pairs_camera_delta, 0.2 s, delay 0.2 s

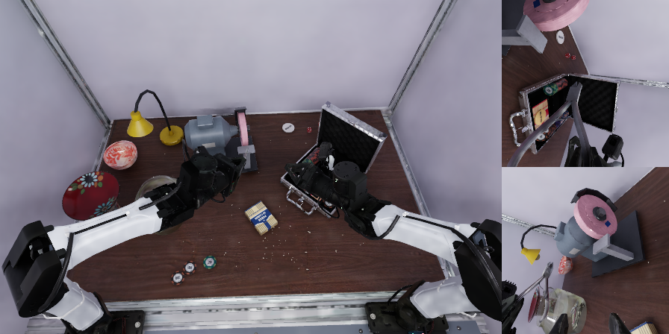R 115 7 814, -67 -41 61, 51 34 79, 35. L -26 -14 775, 56 -44 70, 21 -74 -63, 8. Camera 882, -2 -56 -83

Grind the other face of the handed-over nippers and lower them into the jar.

R: position x=+133 y=+17 z=-10 rotation rx=+4.3 ry=+31.9 rz=-26.6 grip=+1 | L: position x=+14 y=+36 z=+41 rotation rx=+9.6 ry=-29.4 rz=+21.7 grip=-8
